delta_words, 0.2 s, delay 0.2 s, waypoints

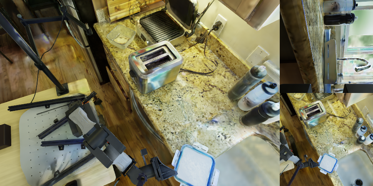R 161 804 -3, 95 2 30, 3 -100 -4, 10. Camera 826, 0 89 46, 100 0 0

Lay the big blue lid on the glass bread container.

R left 3 up 18 away 1 tipnear 1 close 10
